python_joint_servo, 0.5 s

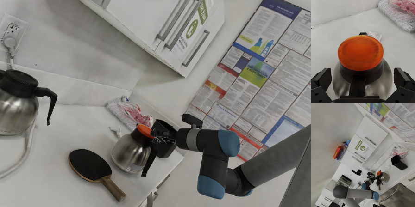R joints -191 -76 145 -217 -84 -4, 523 63 208, 84 -5 -54, -7 -100 0, 85. Camera 52 648 430, 70 -69 -16, -52 -66 55
arm.servo_j([-3.330, -1.323, 2.538, -3.791, -1.467, -0.063])
arm.gripper.move(0.085)

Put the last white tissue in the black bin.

arm.servo_j([-3.397, -1.336, 1.933, -2.700, -1.358, -0.189])
